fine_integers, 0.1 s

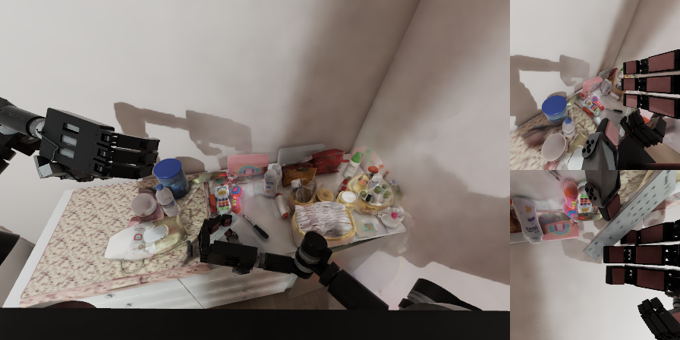R 469 113 188, 44 66 -61, 33 51 80, 14, tips -26 91 162, -20 129 157, -38 118 106, -36 140 84. L 502 329 453, -36 -30 -88, -38 91 -16, 59, tips -24 -98 157, -20 -158 170, -29 -180 146, -28 -198 118. Base. Camera 111 -2 862, 68 -1 -73, 0 -100 1
46933,11340,18845,7532,24939,12341,1386,-2583,9089,16180,-2037,12948,15717,-3798,11844,10613,-3606,14014,8400,50200,32930,45311,4759,-26553,3322,5918,-2435,-9794,15744,-2003,-15766,16977,-2913,-18017,14646,-2777,-19845,11833,0,0,0

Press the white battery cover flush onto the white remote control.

48648,9901,15156,10735,26166,11960,1225,-2562,9127,16107,-2039,12952,15721,-3786,11815,10587,-3594,13967,8361,50199,32930,45308,4753,-26549,3317,5838,-2475,-9785,15735,-2061,-15757,16976,-2888,-18055,14672,-2775,-19848,11834,20,0,-2
